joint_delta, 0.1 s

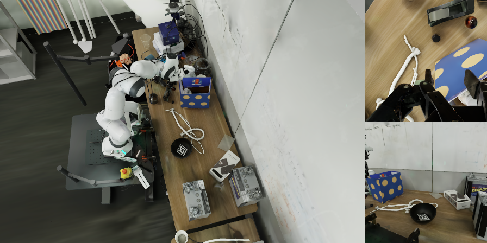R joints 43 20 4 -118 -5 137 91, 395 436 263, -1 -2 -100, 64 77 -2, 46. Camera 378 -762 1980, 3 46 -89, 100 -8 0

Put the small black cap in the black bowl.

R524504494452468563534501
